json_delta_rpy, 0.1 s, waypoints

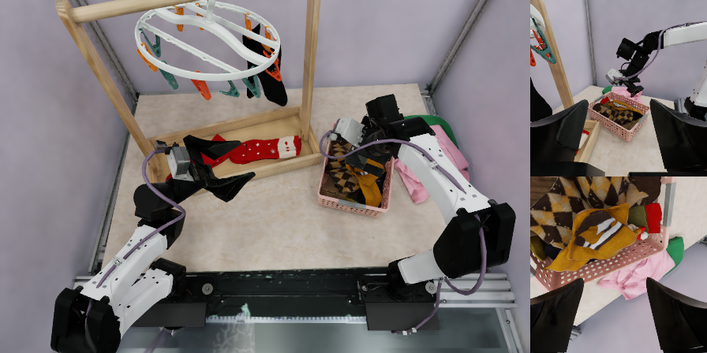R 332 -260 181, 44 5 -90, 83 -40 39, 85. L 219 97 353, 36 -85 39, -92 -39 2, 86. Camera -158 16 955, 48 4 -88, 0 -100 -4

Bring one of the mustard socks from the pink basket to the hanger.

{"right": {"position": {"x": 14.8, "y": -5.7, "z": -12.0}, "rotation": {"roll": -8.1, "pitch": 3.5, "yaw": 18.4}, "grip": 0.99}, "left": {"position": {"x": 0.5, "y": 0.8, "z": 0.9}, "rotation": {"roll": 0.0, "pitch": -0.4, "yaw": -0.2}, "grip": 1.00}}
